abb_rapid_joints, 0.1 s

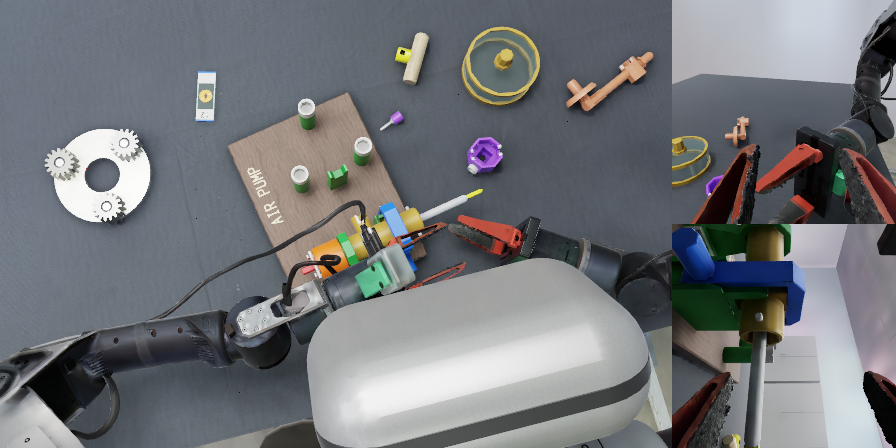R joints -23 120 -54 -14 32 -135, 282 -129 104, 55 83 0, 0 0 100, 67. L joints 5 145 -45 113 18 -65, 249 -77 202, 17 -99 -1, -99 -17 -1, 42. Camera 166 75 1037, 17 -5 -98, -26 -96 0
T_ROB_R: MoveAbsJ [-22.9,119.5,-54.0,-13.9,31.8,-135.4], vmax, fine, tool0;
T_ROB_R: g_MoveTo 66.6;
T_ROB_L: MoveAbsJ [4.7,145.0,-45.3,113.0,18.2,-64.5], vmax, fine, tool0;
T_ROB_L: g_MoveTo 41.6;

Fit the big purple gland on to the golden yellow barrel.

T_ROB_R: MoveAbsJ [-20.1,119.0,-53.8,-13.8,27.1,-131.4], vmax, fine, tool0;
T_ROB_R: g_MoveTo 67.7;
T_ROB_L: g_MoveTo 42.1;
